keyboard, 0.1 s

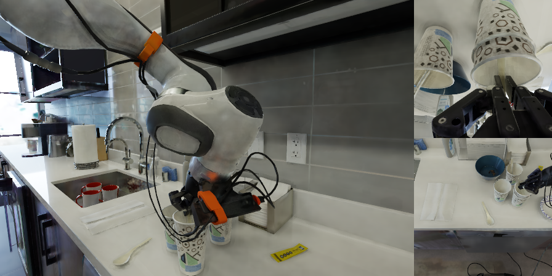R -50 241 521, -31 76 57, -89 -2 -46, 8. Camera 390, 0 11 99, 100 2 0

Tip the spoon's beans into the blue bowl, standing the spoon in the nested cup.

> x8
